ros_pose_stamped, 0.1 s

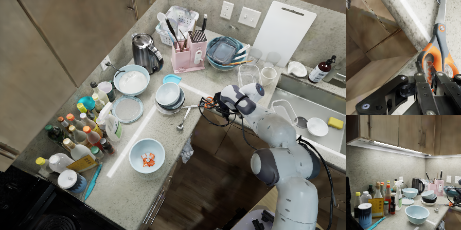R 674 -395 175, 48 27 -83, 87 -27 41, 11. Camera 317 216 1331, 36 -30 -89, -64 -77 0
pose: {position: {x: 0.6740, y: -0.3949, z: 0.1749}, orientation: {x: 0.745, y: 0.600, z: 0.286, w: 0.048}}
gripper: {position: 0.0111}

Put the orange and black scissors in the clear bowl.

pose: {position: {x: 0.6595, y: -0.3950, z: 0.2504}, orientation: {x: 0.754, y: 0.594, z: 0.277, w: 0.044}}
gripper: {position: 0.0001}
